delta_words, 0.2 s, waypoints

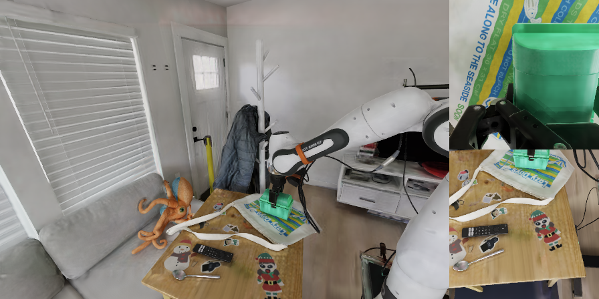R 212 552 723, -2 100 -1, -55 -2 -83, 77. Camera 615, -2 35 94, 100 6 0

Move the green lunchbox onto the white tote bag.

R right 2 down 7 away 3 tipaway 1 ccw 1 tipright 1 close 39
